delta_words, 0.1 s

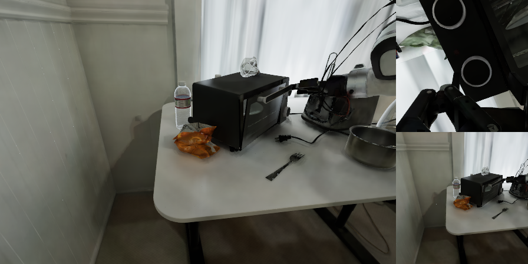R 377 198 738, -65 28 70, -75 -39 -53, 61. Camera 366, 0 46 89, 100 -1 0

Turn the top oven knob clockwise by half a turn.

R left 6 down 9 away 15 tipaway 4 tipleft 3 open 1
